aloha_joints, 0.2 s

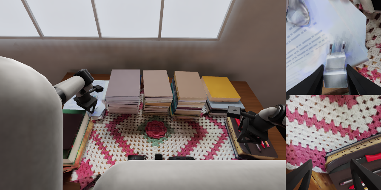R joints -61 82 -90 -108 30 27 -30, 342 -338 151, 9 15 -98, 87 -50 0, 57. L joints -36 33 -37 -65 -2 61 -50, 529 342 70, 0 0 -100, -55 -84 0, 34. Torso joints 720. Base. Camera 61 61 672, 69 0 -72, 0 -100 0
[-0.629, 0.583, -0.641, -1.132, -0.028, 1.066, -0.869, 0.37, -1.073, 1.426, -1.566, -1.889, 0.519, 0.466, -0.520, 0.63, 0.720, 0.000, 0.000, 0.000]

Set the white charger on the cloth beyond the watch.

[-0.643, 0.632, -0.668, -1.213, 0.017, 1.120, -0.872, 0.00, -1.073, 1.426, -1.566, -1.889, 0.519, 0.466, -0.520, 0.65, 0.720, 0.000, 0.000, -0.002]
